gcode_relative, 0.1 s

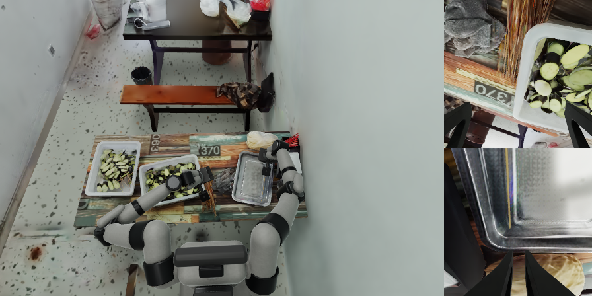R 553 -305 81, 23 -6 -97, 26 97 0, 11. L 412 55 173, 34 -9 -93, -29 94 -20, 89. Camera -85 -16 1310, 51 -3 -86, -5 -100 1

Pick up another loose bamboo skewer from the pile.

T1 G91 G1 X0.0 Y0.0 Z0.0 A0.0 B0.0 C0.0 S11.9
T2 G91 G1 X-9.3 Y-7.1 Z-5.4 A1.3 B0.0 C-1.2 S89.1
